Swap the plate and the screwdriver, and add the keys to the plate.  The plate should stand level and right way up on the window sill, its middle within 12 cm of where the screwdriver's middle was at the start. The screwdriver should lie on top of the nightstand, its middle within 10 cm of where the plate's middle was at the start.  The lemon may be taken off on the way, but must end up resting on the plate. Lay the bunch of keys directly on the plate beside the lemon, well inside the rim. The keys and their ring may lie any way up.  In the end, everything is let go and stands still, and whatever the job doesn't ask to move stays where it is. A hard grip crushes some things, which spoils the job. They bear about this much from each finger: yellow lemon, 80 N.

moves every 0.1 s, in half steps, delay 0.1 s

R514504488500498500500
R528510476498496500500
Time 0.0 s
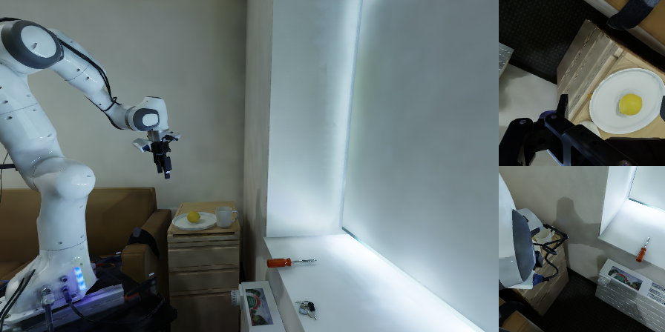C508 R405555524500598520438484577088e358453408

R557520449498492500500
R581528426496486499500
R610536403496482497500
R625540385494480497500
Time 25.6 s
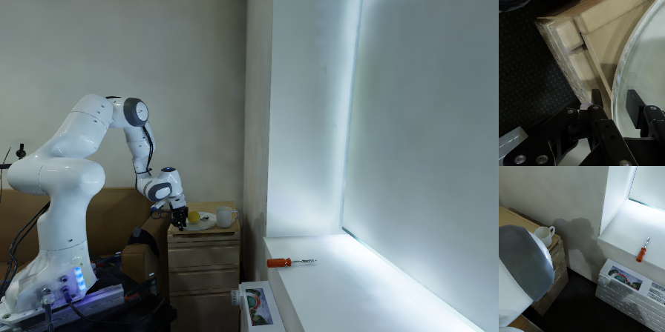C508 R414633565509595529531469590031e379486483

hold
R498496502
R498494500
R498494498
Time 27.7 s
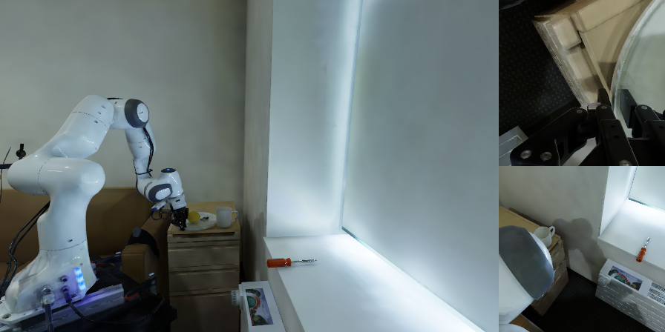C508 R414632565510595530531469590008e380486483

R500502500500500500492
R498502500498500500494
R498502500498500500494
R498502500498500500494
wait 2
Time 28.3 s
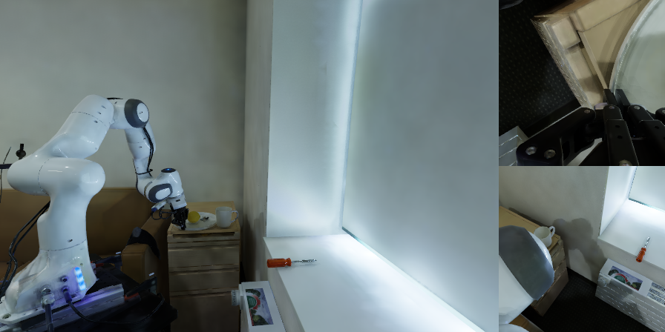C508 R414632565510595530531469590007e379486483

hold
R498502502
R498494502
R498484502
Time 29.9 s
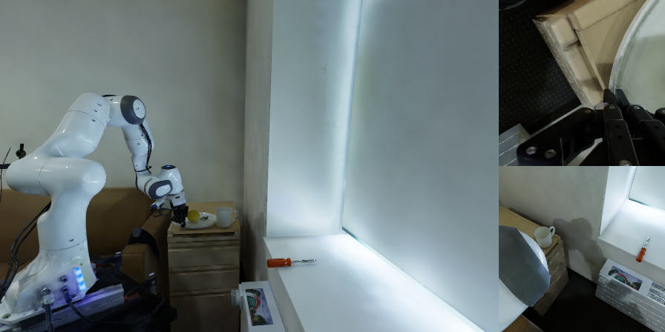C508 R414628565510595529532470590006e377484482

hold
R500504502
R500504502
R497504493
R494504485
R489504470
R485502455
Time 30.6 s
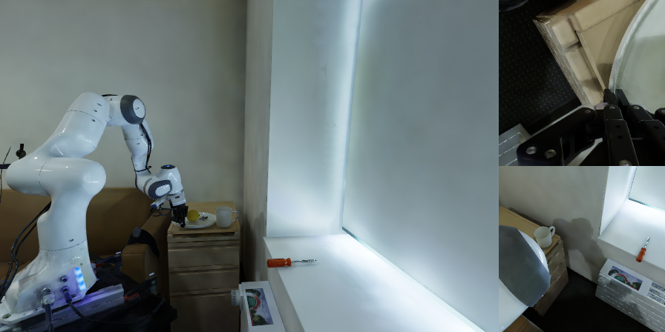C508 R413629564510595529531470590006e377483481

R485502443
R488500437
R492498442
R499498447
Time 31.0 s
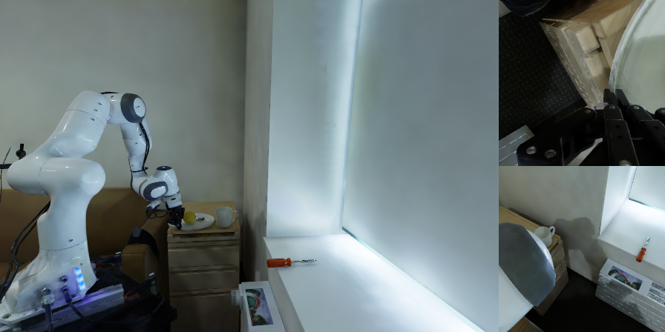C508 R409629558509595529532470590006e378481479

R504498454
R509500461
R510500465
R511500471
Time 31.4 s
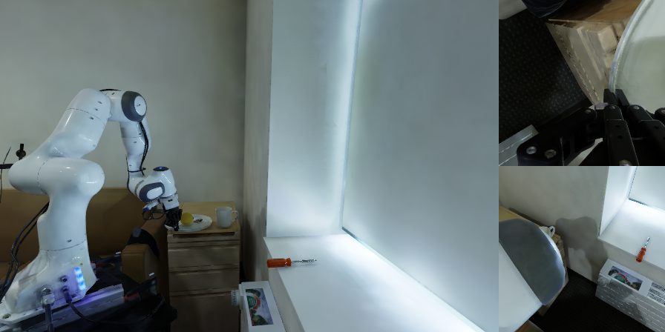C508 R408629553509595529532470590006e380479478

R513502472
R515504472
R515504472
R516504476
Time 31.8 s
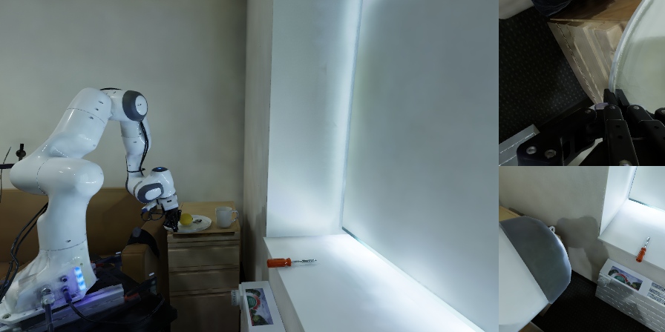C508 R408630551509595529532470590006e382479477

R515504480
R515502484
R514502486
R514502486
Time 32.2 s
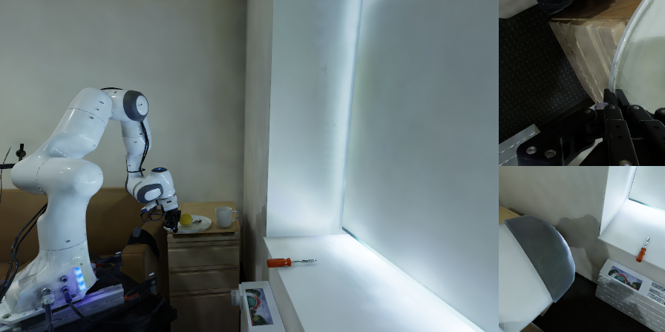C508 R408630550509595529531470590006e382479476

R514502486
R514502488
R512502492
R509500495
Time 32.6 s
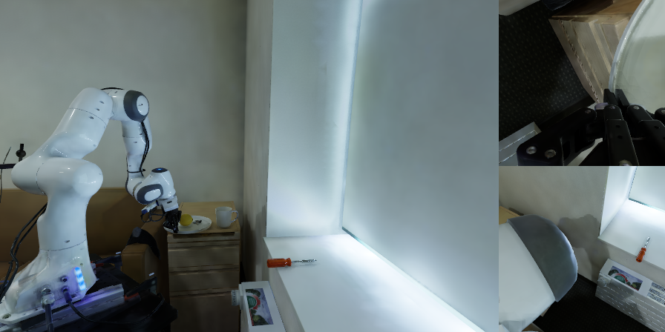C508 R409630548509595529530470590006e383478476

R504500499
hold
hold
hold
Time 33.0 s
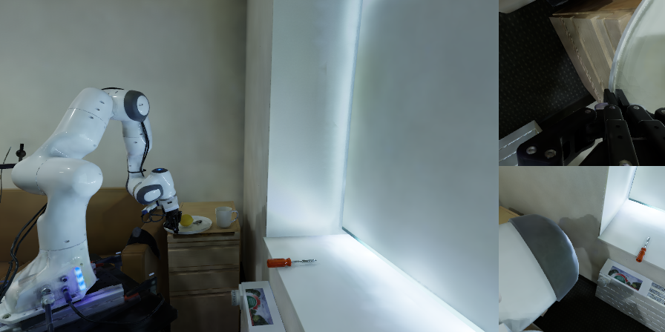C508 R410630548510595529531470590006e383479476

hold
R501500504
R501500504
R501500504
R501500504
R501500504
R501500504
R501500504
R501500504
R501500504
R501500504
R501500504
R501508504
R501516504
R501520504
R501524504
R501524504502500500529
R499522504500500500529
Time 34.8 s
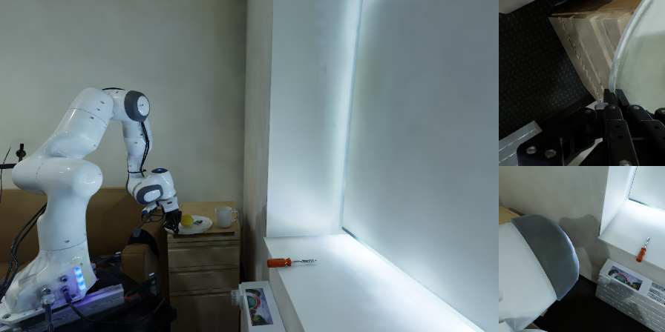C508 R410630548510595529531469590008e384479476

R500520502500500500526
R494520501500498502517
R492522499498498502508
R490524498
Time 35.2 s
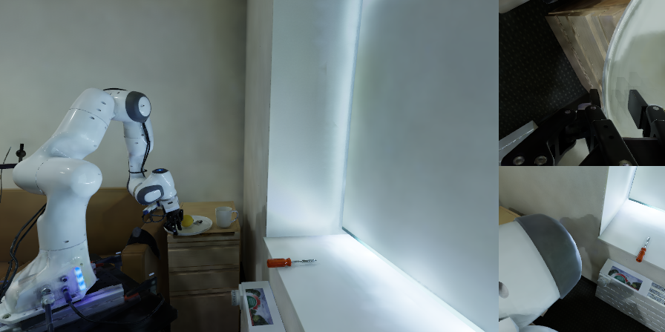C508 R411630549510595530532468589035e385479476

R492522499
R492518501
R496510501
R500504502
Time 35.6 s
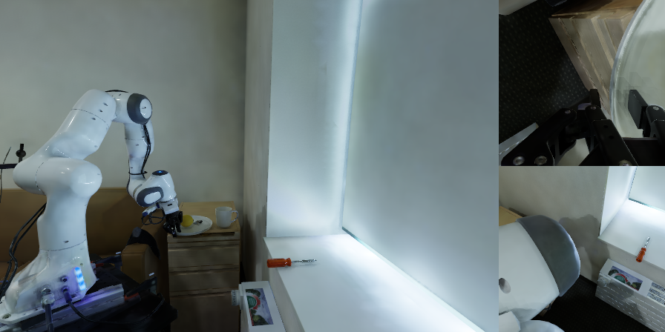C508 R410633548509595529532470590034e385481477

hold
R500496500
R499464494
R496434487
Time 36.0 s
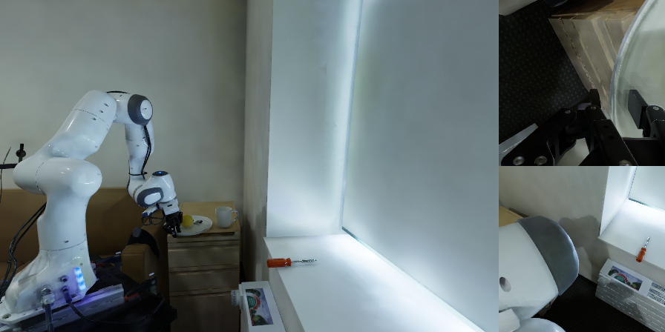C508 R410633549510595529532469590034e384480477

R494396473
R487368455
R511362423497496504500
R538366397497494506500
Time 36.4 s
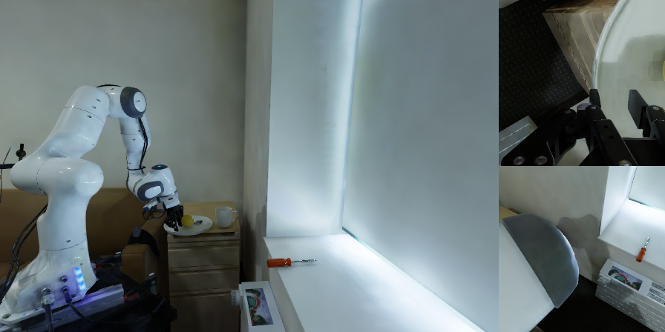C508 R413618547512594531529466590034e382472468

R582398374497490508500
R619428362495486507500
R639452361495482507500
R644464368497482508500
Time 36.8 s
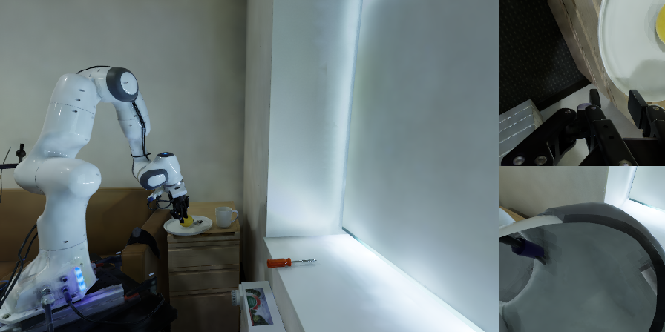C508 R429609533511595530525468591034e385464456

R636470379499480506500
R628470390501480506500
R626470400501478506500
R629470406503478507500
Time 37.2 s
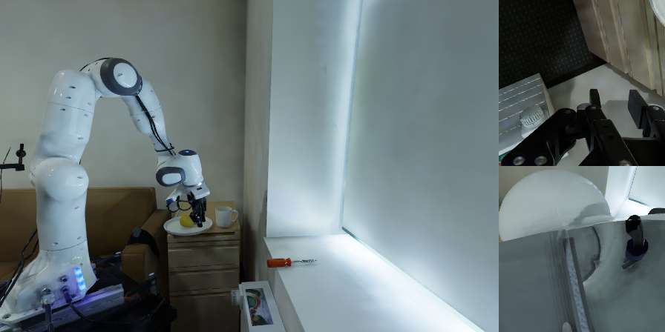C508 R453607514508595529518470594034e393462446

R633472407503478507506
R638476404503476505506
R640482404503476505508
R642490404501474504500
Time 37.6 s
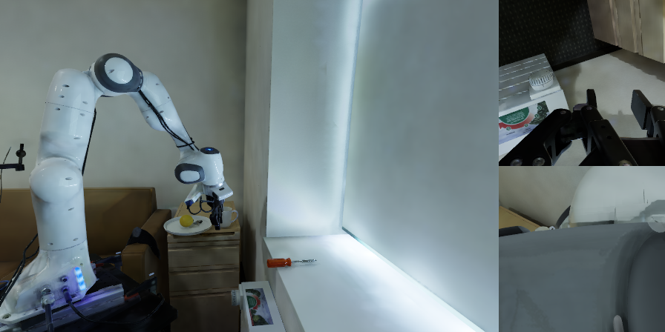C508 R474603499505595530509469595041e400462440

R646498405501474504507
R648504405501474506500
R650508406501474506509
R654508406501474504505
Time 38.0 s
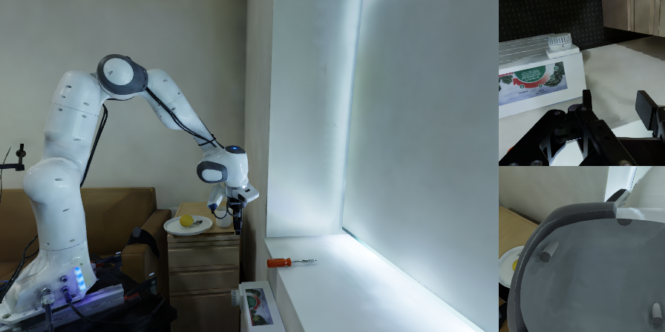C508 R496601483501595530499470595049e409466436

R649514407501474504508
R645518409501476504500
R630532414501480504500
R617542420501484504500
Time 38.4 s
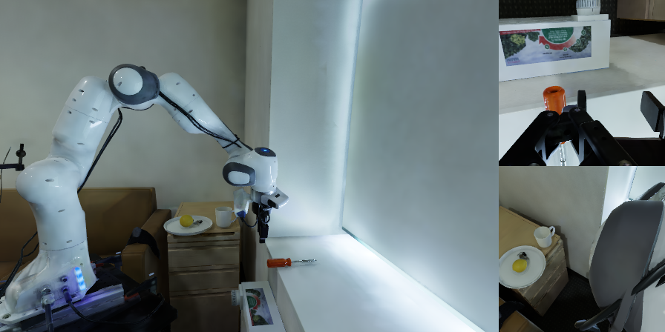C508 R518603467498595530491470595057e421474433

R588544438501488504500
R567542452501492504500
R539526476501492504500
R519512493501494504500
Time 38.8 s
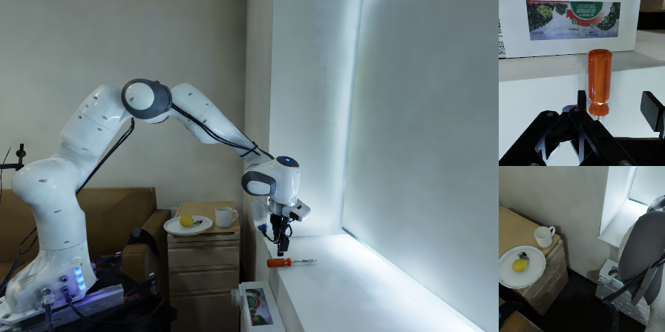C508 R529610457497595530489470595057e430483431

R508498503501494504500
R501492506501494504500
R497490506501494504500
R495492503501494504500
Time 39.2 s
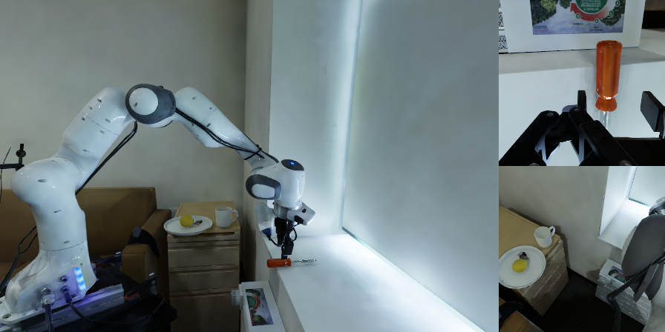C508 R531610457496595530488469594057e432485430

R496496501
hold
hold
hold
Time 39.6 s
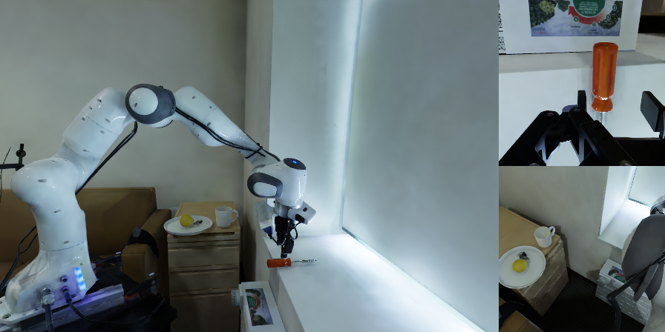C508 R530609457495595531487469594057e432485430

hold
hold
hold
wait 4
R498508502
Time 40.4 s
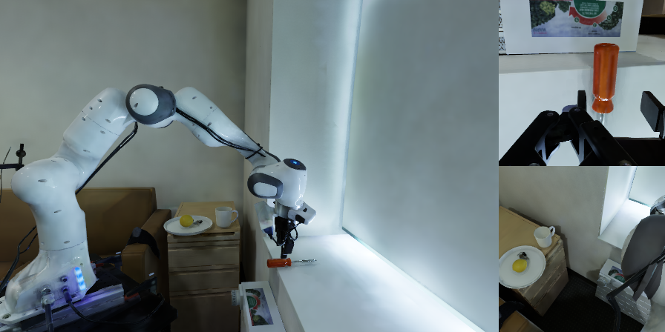C508 R530610457494595531486469594057e432486431

R493516503
R490534509
R490544511
R492540511
R498538512
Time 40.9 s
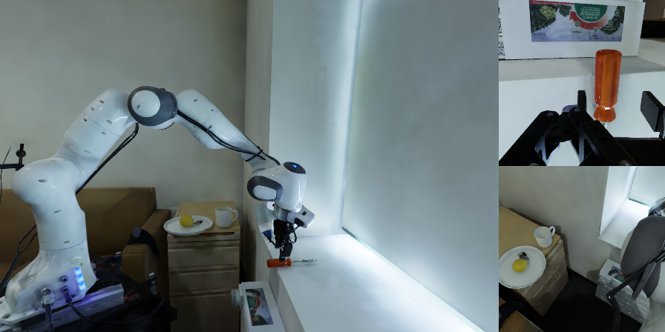C508 R528615458492595530486470594057e433487431

R502534514
R504528515503500494500
R506526515503500494500
R508520515503502494500
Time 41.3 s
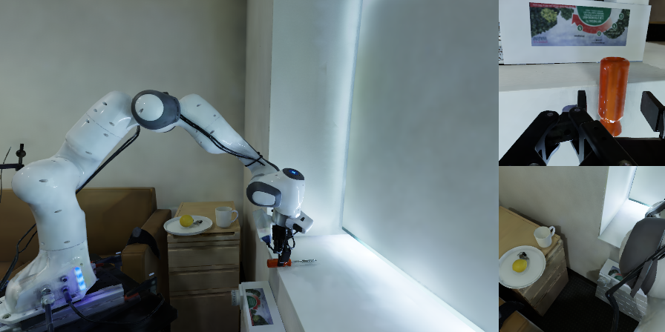C508 R527619458492595529485470594057e434489432

R508520515503502494495
R510518516505504495495
R510520516505504495500
R510516514505504495500
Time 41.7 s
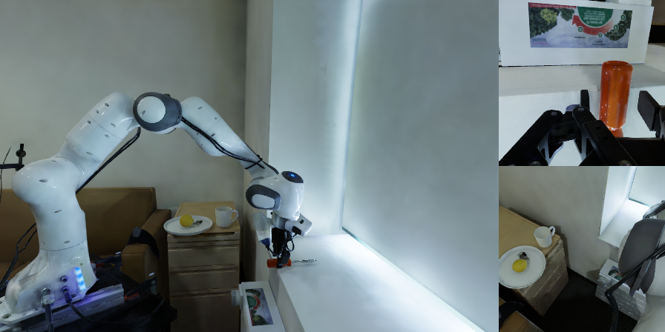C508 R527621459492596528485471594052e435490433

R510512514505504495500
R512506512505504495500
R512504512505504495500
R509502510505502495500
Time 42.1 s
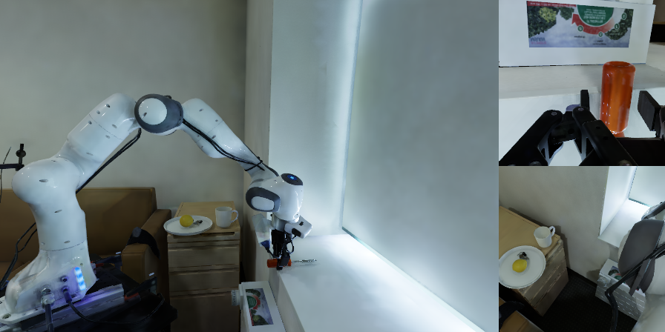C508 R528622460493595529485470594052e435491433

R505502505
hold
hold
R498498498
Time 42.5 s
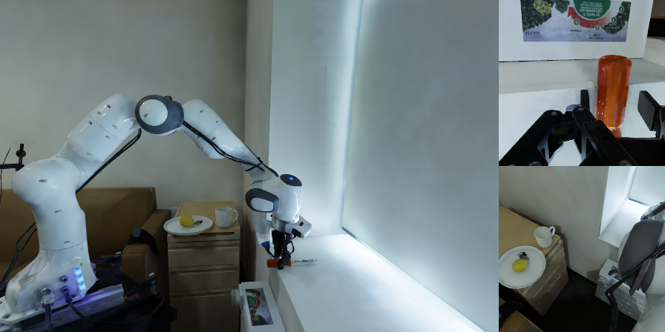C508 R529623461495595531485469594052e436491433

hold
hold
R496498501
hold
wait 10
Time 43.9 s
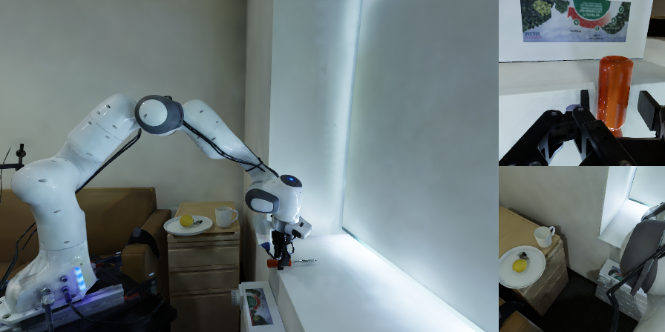C508 R528623461495595531485469594052e436491432

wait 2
R500498500500500500460
R500498500500500500460
R500500500500500500460
R500500500500500500461
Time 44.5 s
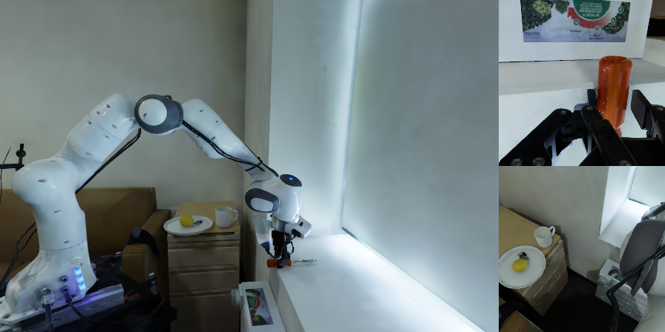C508 R528622461495595531485469594030e436491432

R500500500500500500470
R500500500500500500471
R500502500500500500471
R500500500500500500471
R500500500
R500500500
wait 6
R494482499
R490464498
R476426500500502500490
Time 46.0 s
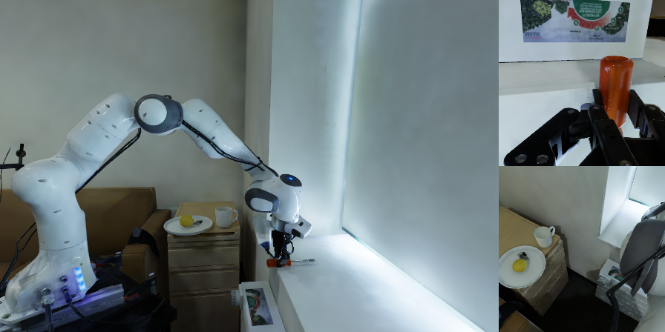C508 R528622461495595531485469594029e434489432

R461394504
R419386525498510502490
R379390545497516504490
R343420567497524506490
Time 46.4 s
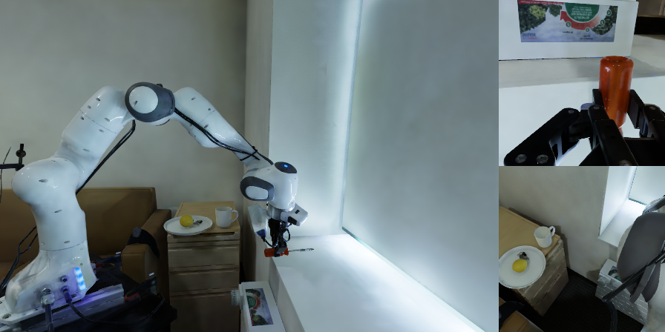C508 R522609464496595532486468594029e426480432

R326446580497528504490
R320466583498532502490
R320476583498534502490
R326476584500534502490
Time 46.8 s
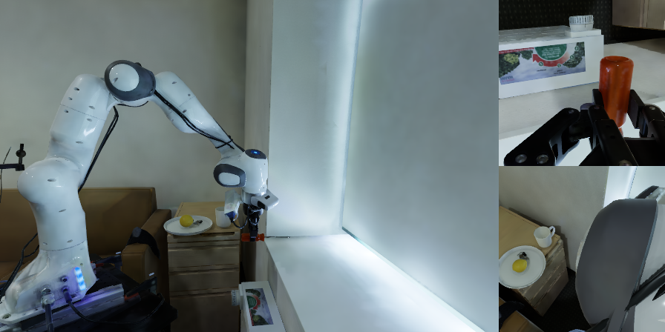C508 R494603479499595531500469595029e409466435

R331472587500534500490
R342468595500534500490
R349468602500534500490
R361470617502532498490
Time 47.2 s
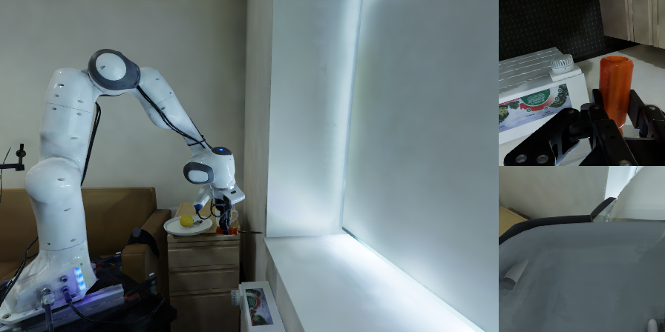C508 R473602491503595530512470595029e397460436

R369472626502532498490
R383476639502532498490
R392478648502532500490
R406482659502530500490
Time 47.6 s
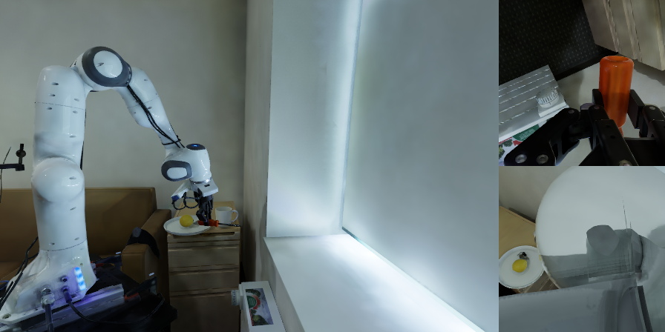C508 R452600509508595529524470592029e388458439

R417486667502528500490
R432492675502526500490
R449500684502526500490
R466508693502526500490
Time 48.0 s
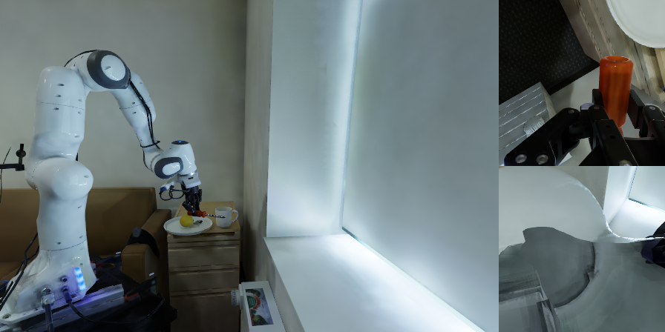C508 R436597535511595529535469588029e384460447

R476514701500524500490
R482518706498524500490
R482522706496524501490
R481522708496522499490
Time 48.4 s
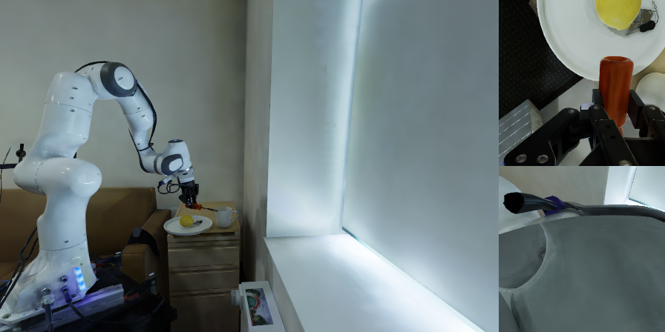C508 R429597558513595530543467584029e382465459

R481522708494522499490
R481522710494522497490
R481522710494522497490
R481526710494522497490
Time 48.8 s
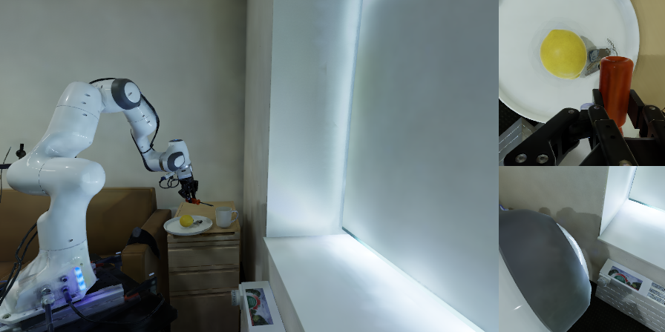C508 R422597584514595529551468580029e378476474

R484534706495522495490
R497562686495520495490
R510592668495516493490
R527618630495512493490
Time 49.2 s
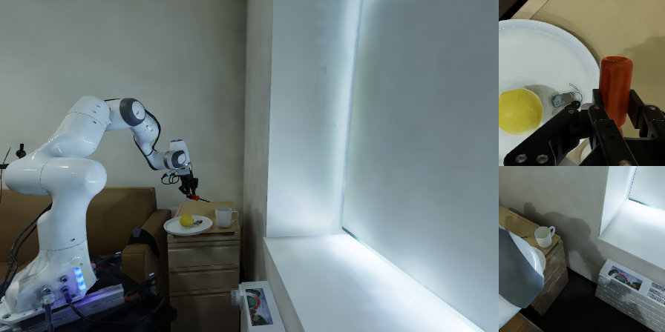C508 R418601608516595527557469576029e376492487

R538636602497510495490
R538624573497508495490
R537604557498506498490
R525564543498506500490
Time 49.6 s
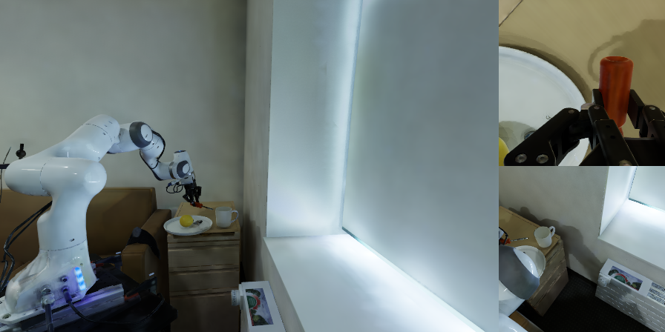C508 R422620618519595525557469576029e379512496

R515534533
R504514523500506502490
R499506518500506502490
R498506512497506504490
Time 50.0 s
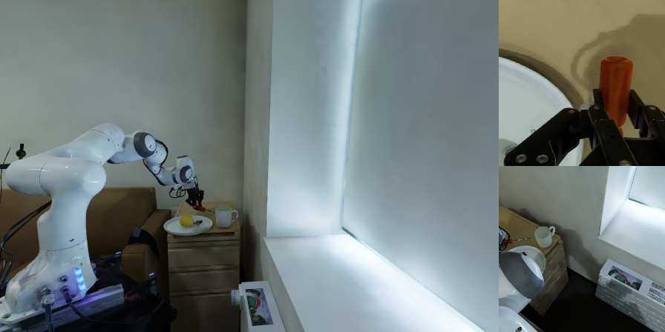C508 R424621621519595526557467576029e380519497

R499510508497506504490
R500508510
R502500514
R500492514
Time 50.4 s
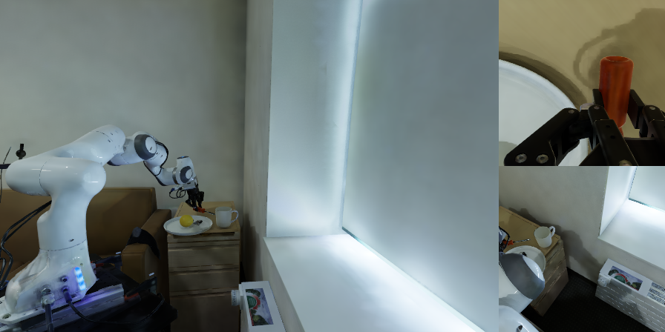C508 R424624621519595524559470575029e381522498

R500488512
R499488506
R500492502
hold
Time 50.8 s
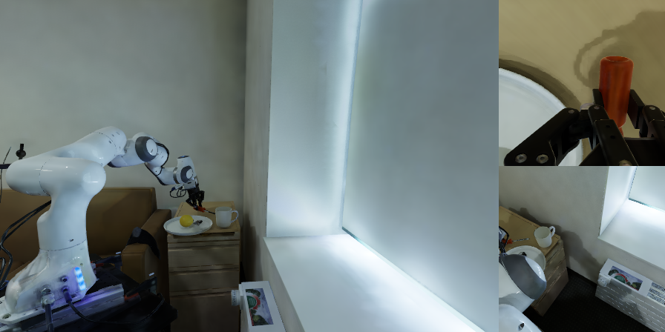C508 R424622623518595525560469574029e381523498

R499500496
R499502494
R501502494
R501502494
R501502494
R501502494
R501500496
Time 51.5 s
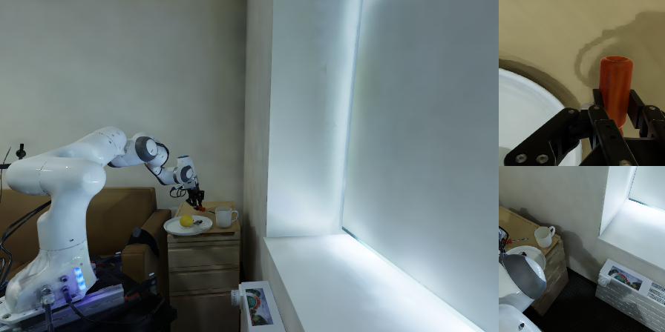C508 R424623622519595525559469574029e381523498

hold
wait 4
R498508498
R500518498
R500530498
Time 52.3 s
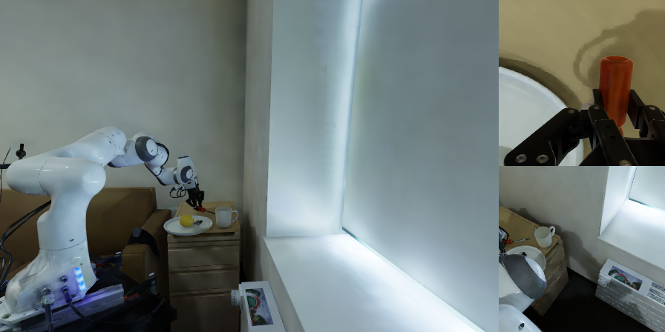C508 R424624621518595524559470575029e381523498

R500534502
R499536506
R501536508
R502528512
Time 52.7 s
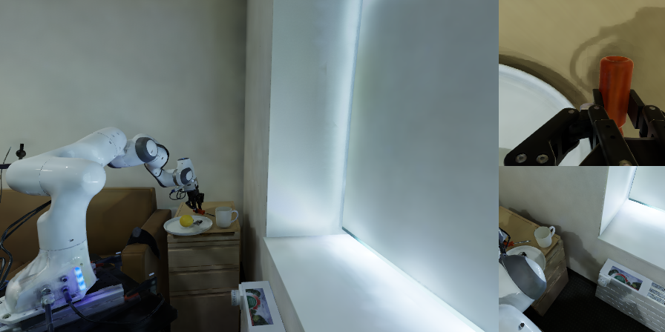C508 R423628620518596522560471575029e381524498

R504526515
R504524515
R505524517
R505526517
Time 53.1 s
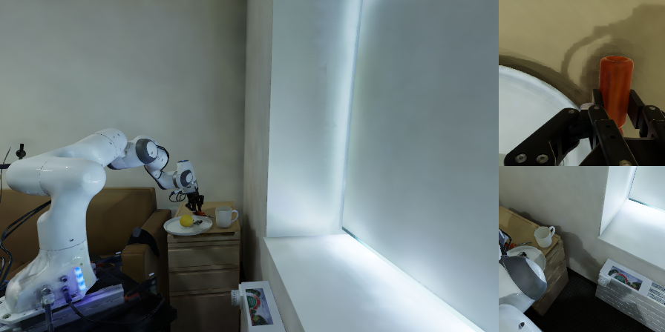C508 R423630619518596522560471575029e381525498

R505520519
R505516521506500499490
R504510523506500499490
R504508523506500499490
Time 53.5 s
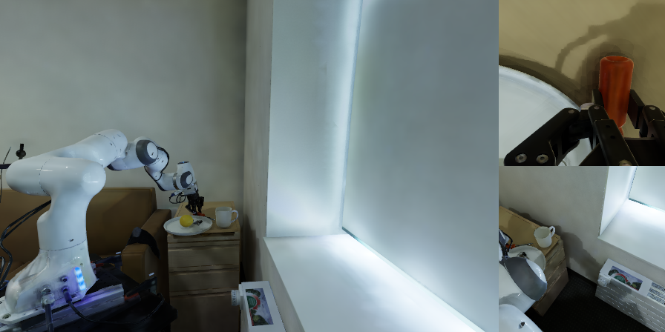C508 R423632619518596522560471575029e381527498

R503508521506500499490
R503508521
R503508519
R501504516
